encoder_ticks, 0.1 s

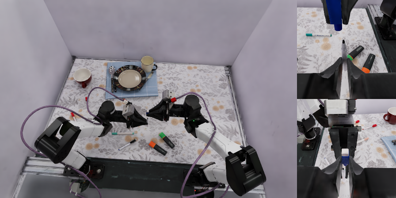R joints 28 76 41 34 -61 2, 232 -8 236, 1 100 -2, 100 -1 -4, 10. L joints -30 88 28 58 61 -1, 223 6 153, -1 -100 -1, -100 0 4, 8. Camera -132 -20 943, 53 2 -85, 7 -100 1
2369,2908,2509,2435,1354,2071,10,1712,3053,2367,2714,2745,2040,8

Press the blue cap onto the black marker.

2371,2896,2506,2443,1356,2073,0,1712,3053,2374,2717,2746,2042,0
